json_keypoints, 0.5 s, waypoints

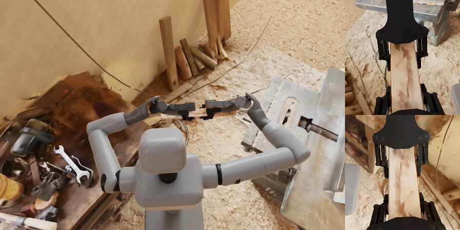R 403 -201 171, 20 74 -64, 96 -1 29, 49. L 403 -145 173, 19 -75 -63, -95 1 -30, 51. Camera -184 -20 1183, 50 -1 -87, -5 -100 -2
{"right": {"points": [378.7, -289.7, 248.2, 370.0, -200.9, 160.9, 436.1, -201.4, 181.2]}, "left": {"points": [380.7, -55.4, 249.4, 369.4, -145.0, 162.8, 437.0, -145.9, 183.8]}}

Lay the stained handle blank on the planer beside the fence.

{"right": {"points": [378.0, -289.8, 247.7, 389.2, -201.0, 166.6, 415.6, -201.2, 174.8]}, "left": {"points": [380.3, -55.1, 249.5, 359.2, -144.8, 159.8, 447.4, -145.6, 187.4]}}
